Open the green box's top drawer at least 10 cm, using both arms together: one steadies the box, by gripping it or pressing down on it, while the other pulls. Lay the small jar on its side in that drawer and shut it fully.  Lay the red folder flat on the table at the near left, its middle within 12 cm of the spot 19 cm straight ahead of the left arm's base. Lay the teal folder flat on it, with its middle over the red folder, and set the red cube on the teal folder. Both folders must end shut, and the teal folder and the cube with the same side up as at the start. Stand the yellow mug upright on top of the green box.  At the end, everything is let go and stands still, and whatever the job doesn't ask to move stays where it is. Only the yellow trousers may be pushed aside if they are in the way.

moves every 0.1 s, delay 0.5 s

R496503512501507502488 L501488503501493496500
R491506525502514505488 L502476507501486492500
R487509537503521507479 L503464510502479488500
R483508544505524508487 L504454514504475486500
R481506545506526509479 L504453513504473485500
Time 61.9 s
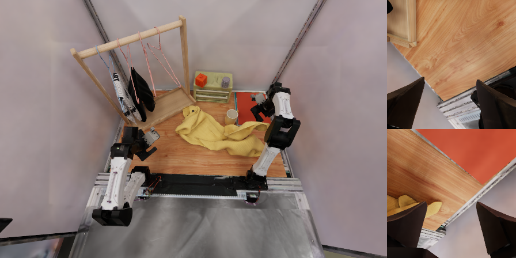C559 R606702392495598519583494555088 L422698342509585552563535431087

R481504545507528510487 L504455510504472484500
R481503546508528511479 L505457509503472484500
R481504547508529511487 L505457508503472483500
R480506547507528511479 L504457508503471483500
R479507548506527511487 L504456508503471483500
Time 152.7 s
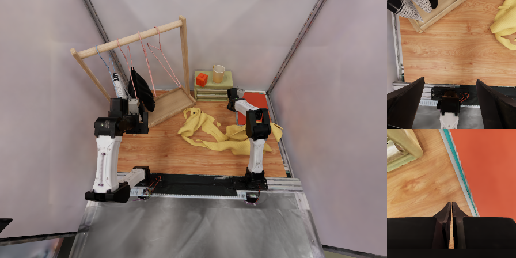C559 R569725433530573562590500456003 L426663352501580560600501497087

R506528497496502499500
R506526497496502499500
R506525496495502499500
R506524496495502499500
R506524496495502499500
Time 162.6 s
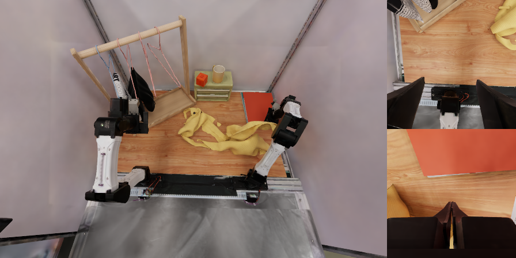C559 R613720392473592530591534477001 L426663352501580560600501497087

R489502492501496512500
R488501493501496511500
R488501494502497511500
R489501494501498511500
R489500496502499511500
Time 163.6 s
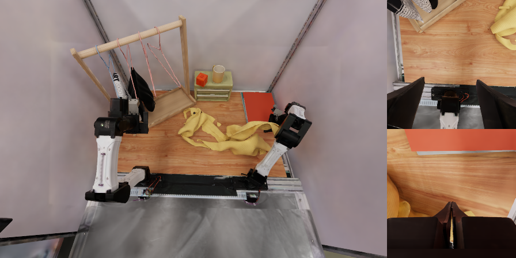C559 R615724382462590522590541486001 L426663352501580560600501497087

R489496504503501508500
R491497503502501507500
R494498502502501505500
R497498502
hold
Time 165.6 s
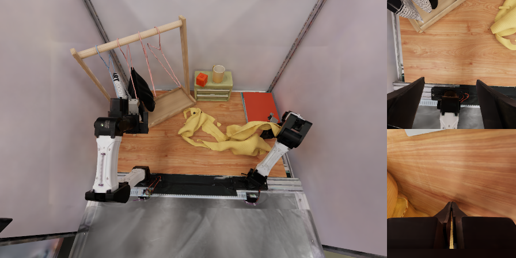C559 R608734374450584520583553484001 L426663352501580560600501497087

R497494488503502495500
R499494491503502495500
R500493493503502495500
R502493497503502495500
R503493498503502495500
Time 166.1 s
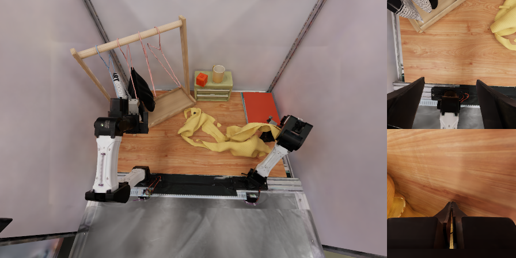C559 R605735369451584523584553484001 L426663352501580560600501497087

R502494497502502495500
R501494496502502496500
R500494494502502496500
R502494496502502496500
R503494499502502496500
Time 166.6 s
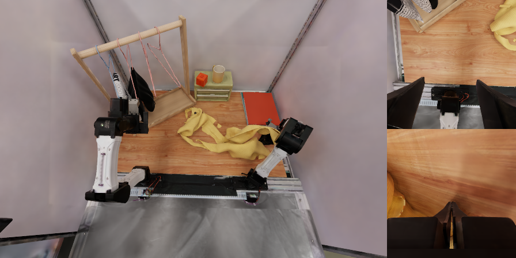C559 R602734364452584524584552484001 L426663352501580560600501497087

R505494502502501496500
R505494503502501496500
R505494503502501496500
R505494503502502496500
R505494502501501496500
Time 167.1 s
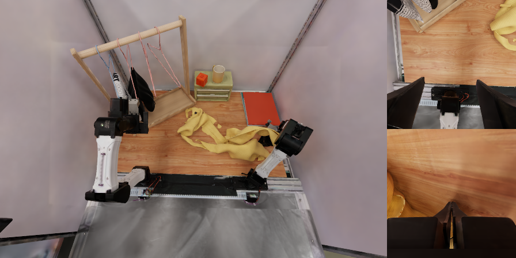C559 R601734362452584524584552484001 L426663352501580560600501497087

R505496502501501497500
R504499501
R503501501
R502501501
hold
hold
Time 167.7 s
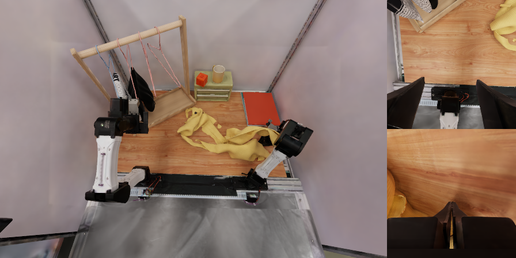C559 R601733362454585526585551484001 L426663352501580560600501497087

R509492509503496494500
R518483517505492489500
R526475526508488484500
R530469530510485481500
R525472525509482480505
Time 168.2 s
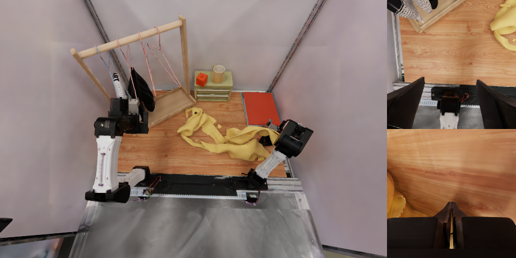C559 R602733362455586526585550483001 L426663352501580560600501497087

R522476520508481481505
R520482515507479481506
R520486514507478480505
R519488514507477480507
R520489515508476479505
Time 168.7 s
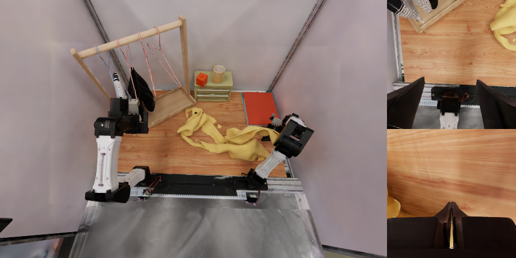C559 R611727370467589530592537492002 L426663352501580560600501497087

R523488519510476478508
R525487522511475477505
R525486523511475476507
R524487523511475476500
R523488523511475476507
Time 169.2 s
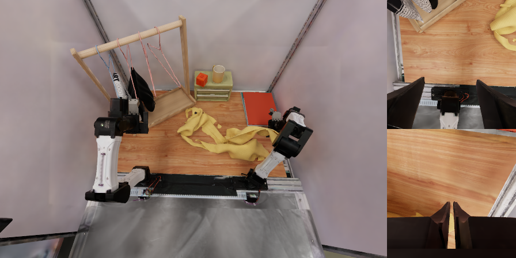C559 R617723373479593530597518514009 L426663352501580560600501497087

R523489522511475476505
R522492520510475477508
R521494520509475477505
R521496521510475478506
R521498521510475478500
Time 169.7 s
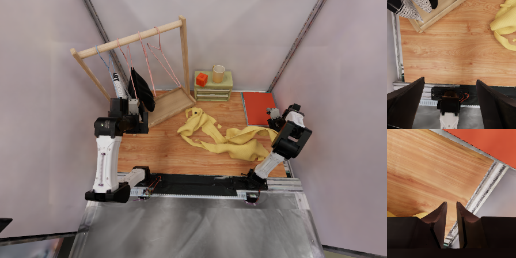C559 R625720378492593535592493539018 L426663352501580560600501497087

R521500521511474478505
R522502522512474479500
R522503521512475480505
R520503521512477482500
R515504521511478485500
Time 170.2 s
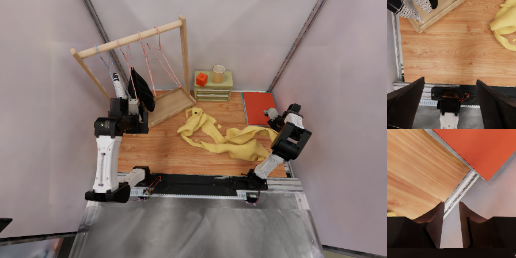C559 R632719383503590543575470559028 L426663352501580560600501497087

R509504518509483490500
R506506516507485492500
R505509513506487494500
R503513512505487495500
R503516510504488495500
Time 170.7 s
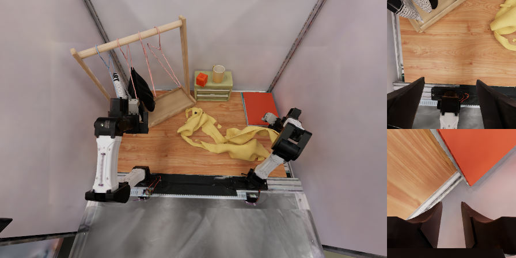C559 R639722386509585552550451572034 L426663352501580560600501497087

R504515510504488495500
R502513510504489496500
R501510509503491497500
R499509507503493499500
R497509506502495500500
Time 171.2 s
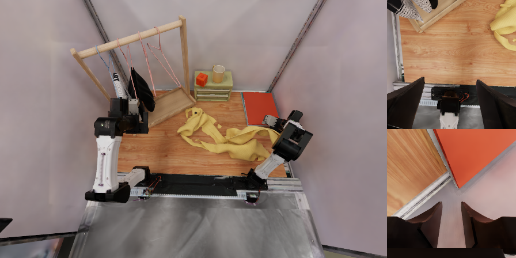C559 R642722389510580559534442574034 L426663352501580560600501497087

R497509505502496501500
R496510504501497501500
R497509503500497501500
R498506502
R499501502
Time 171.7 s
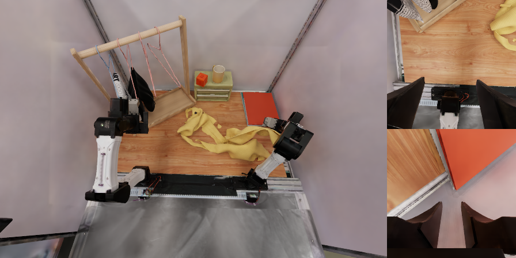C559 R644723391509578562526438574034 L426663352501580560600501497087

R500498501
hold
hold
hold
R502504508498500499500
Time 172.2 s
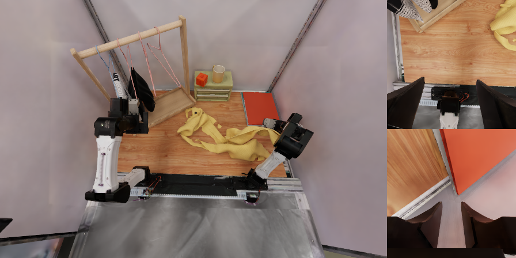C559 R643726392506578562524438575034 L426663352501580560600501497087

R503508516495500499500
R505512525492499498500
R506512528491499497500
R503508520492500497500
R502509510492501497500
R502511504492501498500
R503509503494501498500
R501509502495501498500
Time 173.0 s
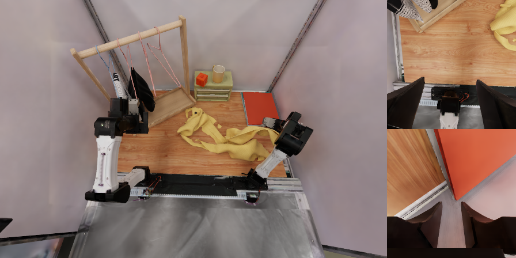C559 R644729397505579561523440577034 L426663352501580560600501497087

R500508499496501498500
R499508499497501498500
R499510499497501498500
R498512499498501498500
R498513498498500498500
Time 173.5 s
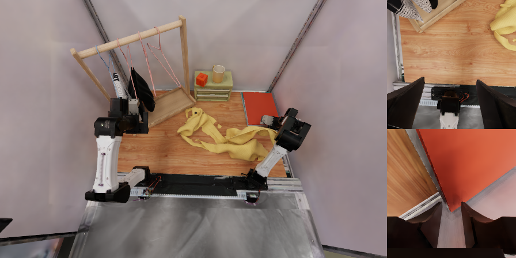C559 R645732401506583556521444580034 L426663352501580560600501497087

R497513497
R497511497497501499500
R497511496496501499500
R497511496496501500500
R497511496496501500500
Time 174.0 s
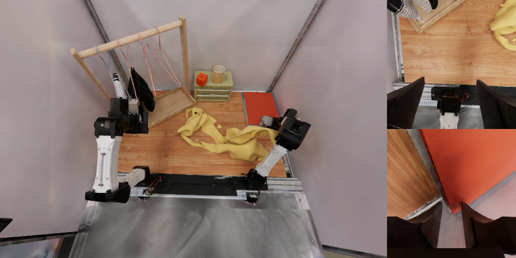C559 R645734401506583556521444580034 L426663352501580560600501497087

R497511495496501500500
R497511496496501500500
R497510495496501500500
R496510495496501501500
R496510494496501502500
R495510494496500502500
R495509494497500503500
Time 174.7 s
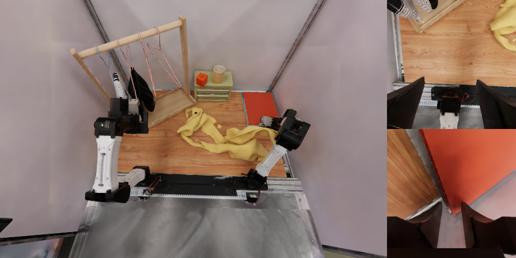C559 R645734402508582557520443580035 L426663352501580560600501497087

R495509494497500503500
R495509494497500503500
R495509494497500503500
R495509494497500503500
R495509494497500503500
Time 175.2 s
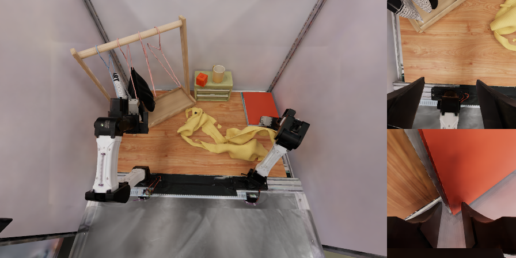C559 R646735402510582556519443580035 L426663352501580560600501497087

R495509494497500503500
R496509485497500503500
R496510476497500503500
R496511468497500503500
R495510462496500504500
R496510454494501506500
R497510450493502506500
R498511448492502506500
R498511448492503505500
R497511456492503505500
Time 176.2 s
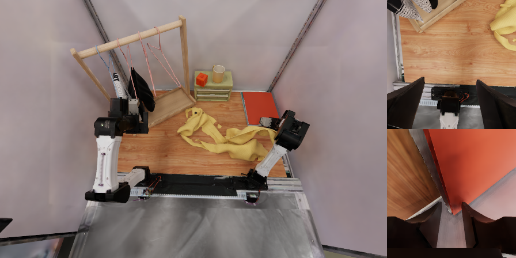C559 R646735402511580559516440578036 L426663352501580560600501497087

R496511465492503505500
R496511472492503506500
R496511474491504506500
R495493476491504506500
R494476477491504506500
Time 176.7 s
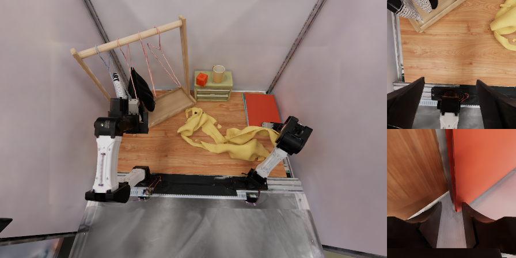C559 R646735392510579561515438577036 L426663352501580560600501497087

R493467480494504506500
R496458489500503504500
R503463499512503502500
R511466510523502499500
R513472515531502498500
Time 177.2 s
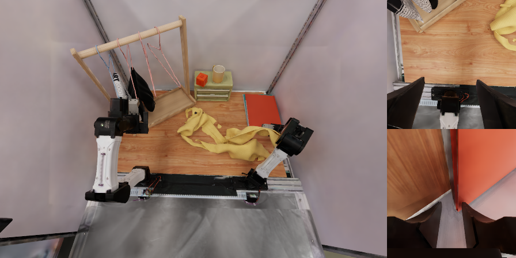C559 R645735389509580560515440578036 L426663352501580560600501497087

R514474520535500497500
R511470525531499496500
R508470526530497497500
R507473526530497497500
R508474524528497497500
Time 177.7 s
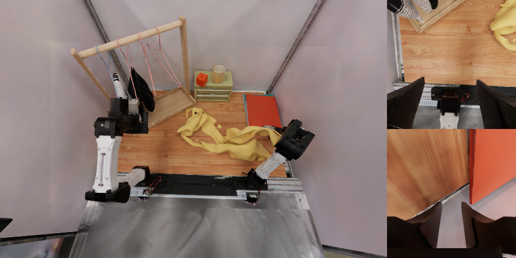C559 R642734380504584555526446580035 L426663352501580560600501497087

R507477521529497497500
R505479520529497498505
R504480519526496498505
R501480517520496499500
R498481514513495500500
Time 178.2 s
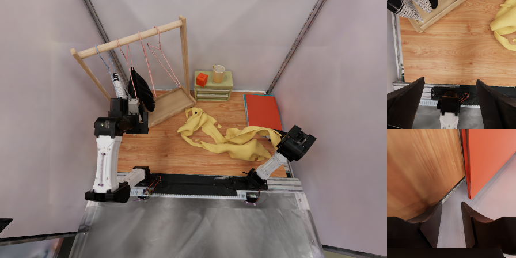C559 R644735380507568573528428564035 L426663352501580560600501497087

R496482512509496500500
R496483511508495500500
R496483511508495499500
R498484510507496498500
R500485509505497497500
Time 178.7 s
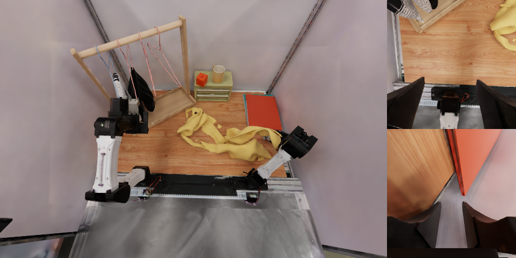C559 R647735382510550586528415546039 L426663352501580560600501497087

R503487507504499496500
R505489505503499496500
R505490504502500496500
R505492503501501497500
R505493502501501497500
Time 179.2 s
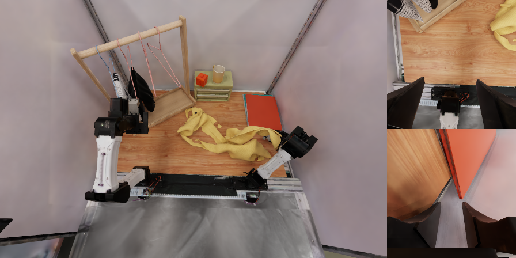C559 R645733384506546588529414543039 L426663352501580560600501497087

R505494502
R505494502
R505495501
R505495501
R504496501
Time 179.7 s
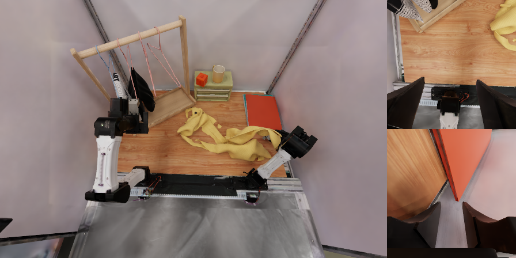C559 R645732385505544590528413541039 L426663352501580560600501497087

R503497500
R502498500
hold
hold
hold
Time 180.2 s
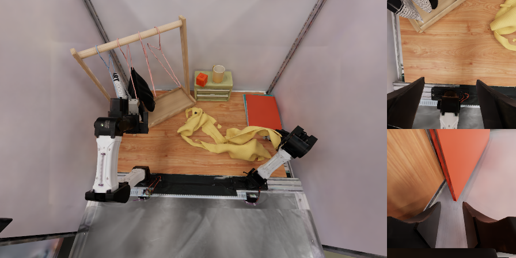C559 R646731385506543590527413540039 L426663352501580560600501497087

hold
R501504503
R503508506
R503510508
R502513508
R499518507498500503500
R498518505498500503500
R498516506498500503500
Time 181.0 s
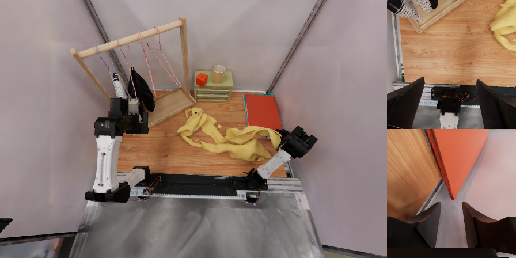C559 R647730386507543590526412540039 L426663352501580560600501497087

R498515506498501504500
R498515506498501504500
R498515503498501504500
R498516500497501505500
R497517498497501505500
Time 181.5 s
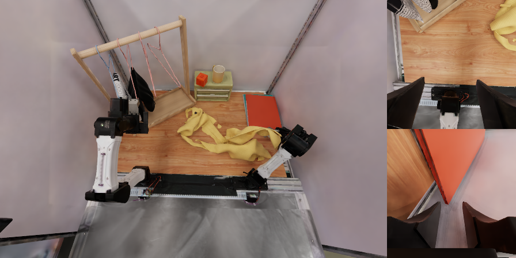C559 R648730389508541591523411539039 L426663352501580560600501497087

R497516498497501505500
R496517498497501505500
R496517498497501505500
R496516498498501505500
R497511498498501504500
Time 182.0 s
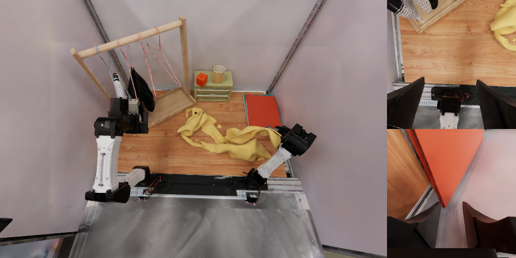C559 R649729391508541591522410539039 L426663352501580560600501497087

R499504499
hold
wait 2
R500497501
R500496502
R500496502
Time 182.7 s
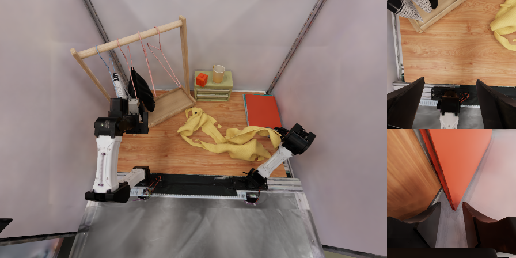C559 R648734391507544590526413541039 L426663352501580560600501497087

R500496501
R501496501
R501496500
R501496501
R501496501
R501495501
R501495501
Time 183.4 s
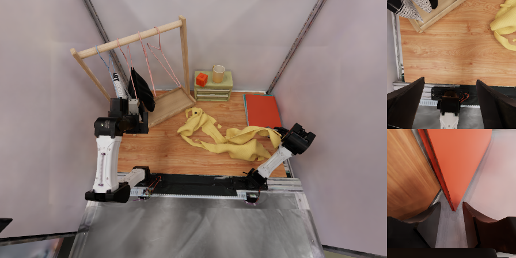C559 R647734391507544590527413541039 L426663352501580560600501497087

R501495501
R500497501
R500499500
hold
R500500500501500500460
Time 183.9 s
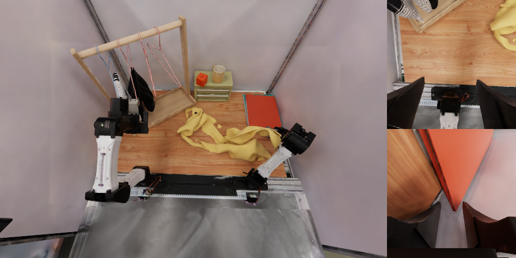C559 R648734391507544589527413541039 L426663352501580560600501497087

R500500500501500500460
R500500500501500500474
R500500500501500500487
R500500500501500500487
R500500500501500500487
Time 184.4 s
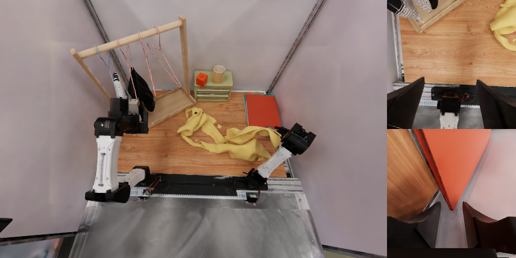C559 R648733392507544590527413541033 L426663352501580560600501497087

hold
hold
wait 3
R499502499
R498503499
R498503499
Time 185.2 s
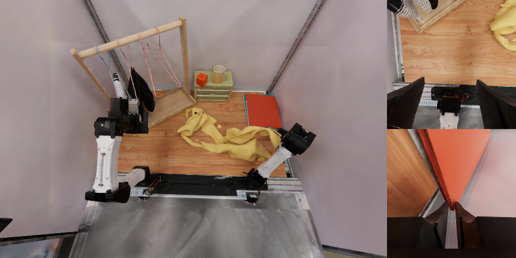C559 R648733392507544590526412540013 L426663352501580560600501497087

R498504499
R499504499
R499504499
R499503499
R498503499
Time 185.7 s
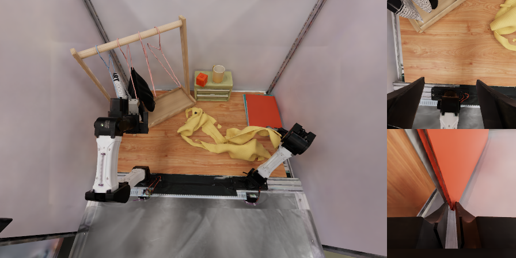C559 R648732392508543590525412540013 L426663352501580560600501497087

R498503499
R498501497
R498499495
R498498493
R497497492
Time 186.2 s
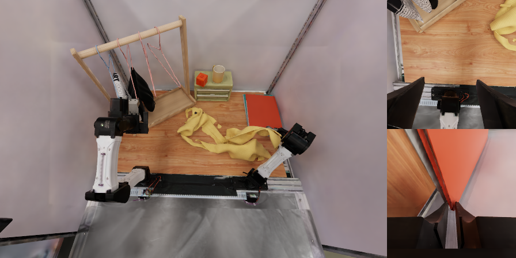C559 R648732392508542590525412539013 L426663352501580560600501497087

R497497488499498501490
R496497485498497501490
R497496487498497501490
R496496487498496501490
R495497488498496501490
R495497487499496501490
R494497487499496501490
R494497487499495501490
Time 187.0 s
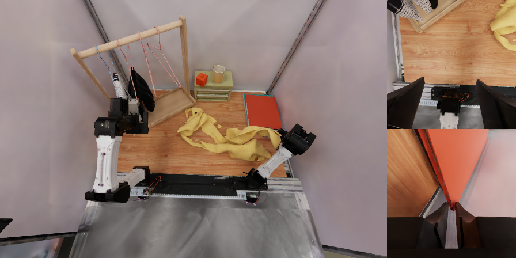C559 R648732390507542590526412539013 L426663352501580560600501497087

R493497488499495500490
R493497491498495500490
R492497493498496501490
R493498496498496501490
R493498496499497502490
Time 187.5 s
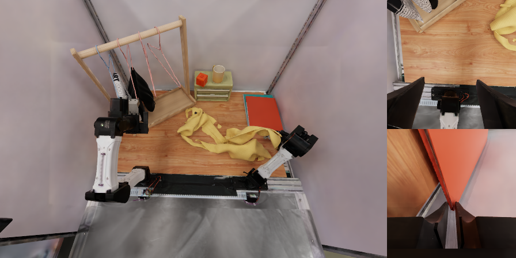C559 R648732386506542591525412540013 L426663352501580560600501497087

R493499496499497502490
R493499496499497502490
R493499497499497502490
R493500498499497502490
R495501499
